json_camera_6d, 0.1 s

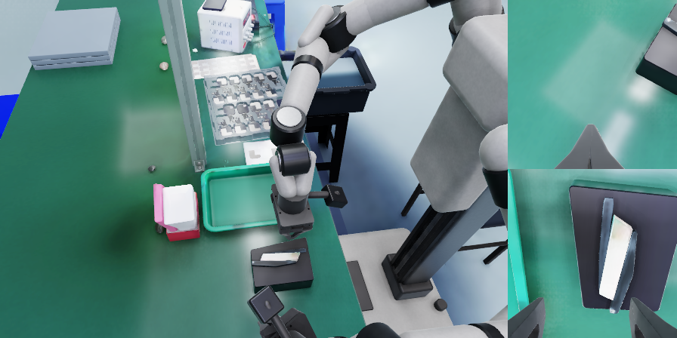R 76 123 784, 0 63 78, 17 77 -62, 50. L 16 287 655, -44 1 90, 79 -48 39, 0. Camera 834, 0 -63 -78
{"right": {"position": [0.076, 0.123, 0.784], "rotation": [0.986, -0.131, 0.106, 0.169, 0.766, -0.621], "gripper": 0.050}, "left": {"position": [0.016, 0.287, 0.655], "rotation": [-0.432, -0.879, -0.204, 0.786, -0.477, 0.392], "gripper": 0.000}}

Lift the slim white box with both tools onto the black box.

{"done": true}
